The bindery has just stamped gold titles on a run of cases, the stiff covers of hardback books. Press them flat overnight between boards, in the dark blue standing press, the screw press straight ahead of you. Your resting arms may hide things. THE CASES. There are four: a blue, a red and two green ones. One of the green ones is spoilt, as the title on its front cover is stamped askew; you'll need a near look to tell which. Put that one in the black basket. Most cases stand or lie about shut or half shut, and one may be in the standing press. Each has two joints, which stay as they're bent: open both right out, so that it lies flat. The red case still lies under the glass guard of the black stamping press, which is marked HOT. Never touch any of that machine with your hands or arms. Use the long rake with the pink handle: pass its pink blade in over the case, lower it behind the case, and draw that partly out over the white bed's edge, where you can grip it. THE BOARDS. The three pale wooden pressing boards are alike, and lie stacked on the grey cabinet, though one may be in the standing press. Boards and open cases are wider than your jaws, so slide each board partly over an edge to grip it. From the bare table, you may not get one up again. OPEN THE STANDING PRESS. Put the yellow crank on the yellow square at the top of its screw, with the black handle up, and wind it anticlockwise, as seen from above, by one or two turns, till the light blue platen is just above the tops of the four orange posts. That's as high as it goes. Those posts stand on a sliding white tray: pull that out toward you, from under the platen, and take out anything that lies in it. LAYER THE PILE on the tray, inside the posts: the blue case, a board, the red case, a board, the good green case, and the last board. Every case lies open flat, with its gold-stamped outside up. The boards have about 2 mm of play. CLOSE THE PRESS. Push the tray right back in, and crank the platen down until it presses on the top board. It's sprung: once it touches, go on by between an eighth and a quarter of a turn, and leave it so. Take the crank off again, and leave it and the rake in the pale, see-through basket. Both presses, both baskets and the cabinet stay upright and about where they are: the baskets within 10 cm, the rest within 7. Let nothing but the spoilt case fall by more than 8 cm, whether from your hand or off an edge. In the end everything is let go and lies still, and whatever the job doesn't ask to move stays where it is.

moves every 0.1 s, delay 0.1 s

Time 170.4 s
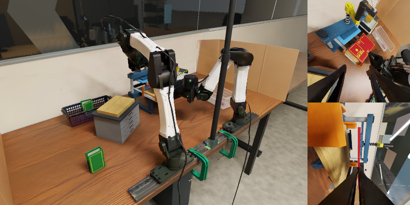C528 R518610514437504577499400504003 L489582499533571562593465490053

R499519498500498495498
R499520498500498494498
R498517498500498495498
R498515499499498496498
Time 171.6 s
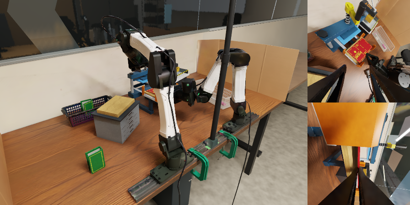C528 R519619514438513577491401510003 L489582499533571562593465490053

R495497502
R496497502
R497497502
R498497502
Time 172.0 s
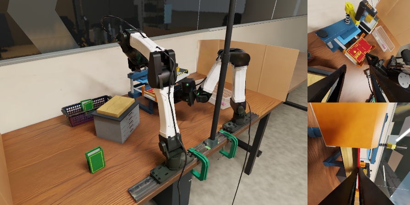C528 R518619514438513577491401510003 L489582499533571562593465490053

R499498502
R499498501
R499498501
hold
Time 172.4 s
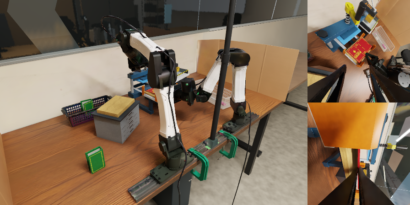C528 R518619515437513577491401510003 L489582499533571562593465490053

hold
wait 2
R502501501501501500514 L499502498498499500500
R504502503501503499512 L498504496497499501500
R508503498501503498508 L484508493497499505490
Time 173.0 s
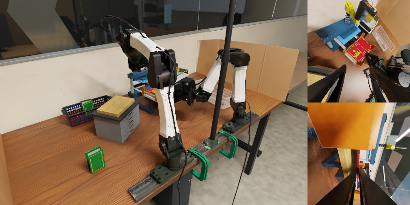C528 R518618515437513577492401509010 L489582499533572561593464491053

R511505493500502498500 L470511490498499509490
R514505489500502498500 L459513488499499512495
R517504485 L457514488500501513492
R520504484 L457515489500502514492
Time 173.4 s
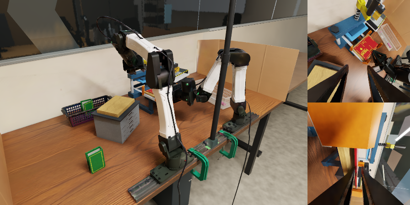C528 R518618514438512578491401509015 L480585495526575561595470495042

R521503485 L458516490500503514500
R518504490 L471512494499503511500
R517504489499501500500 L472513492498503511485
R517504486499499500500 L468513490498502511485
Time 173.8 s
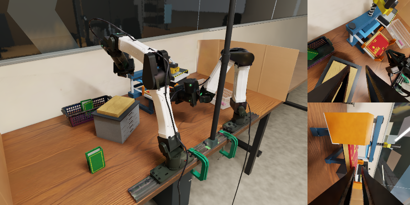C528 R521617510438512578491401508015 L468589492518578560598481495032

R517504483499498500500 L461514487499502512493
R515504488 L458516485498502513493
R512505493 L459518486497502513493
R511507496 L460518486497502513500
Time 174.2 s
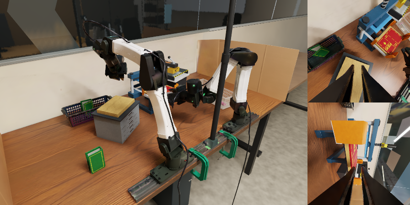C528 R523616507436511576492401508015 L456592488509580560600492496017

R510507496 L459519485497503512493
R510507496 L460520484497503511493
R510507496 L463520487498503510500
R508505498 L469524486497504505493
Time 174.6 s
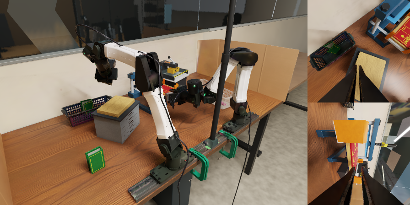C528 R524617506437512576492401509015 L442596483499581559600504497007

R505503499 L474531484496504500493
R502501500 L479534490497504495500
L485530498500504492500
L488522505502503494500
